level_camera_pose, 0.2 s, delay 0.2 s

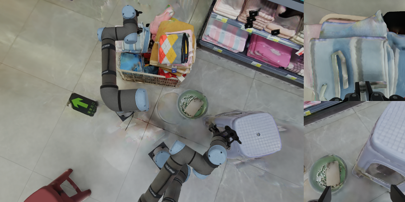R 404 1072 10, 39 85 35, 65 2 -76, 88. L -127 1184 702, 0 99 15, 100 0 -2, 13. Camera 1709, 0 98 18, 100 0 0
R601768252539585535565502424088 L468796426500599515600500498013

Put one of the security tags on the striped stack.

L468797426500599516600500498024
